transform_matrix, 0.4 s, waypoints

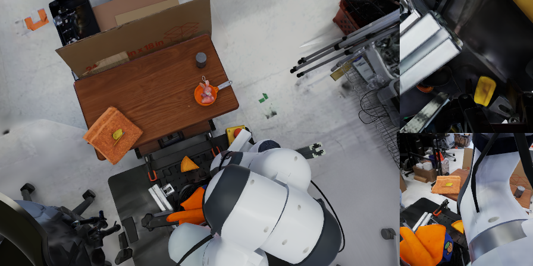R 197 -227 2, -3 1 -100, 58 -81 -3, 42. Camera 186 -17 1154, 16 -6 -99, -33 -94 0
matrix: 0.814 0.580 -0.031 0.197 0.580 -0.814 0.014 -0.227 -0.017 -0.029 -0.999 0.002; gripper: 0.042

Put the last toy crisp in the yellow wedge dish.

matrix: 0.814 0.580 -0.031 0.197 0.581 -0.814 0.014 -0.227 -0.017 -0.030 -0.999 -0.010
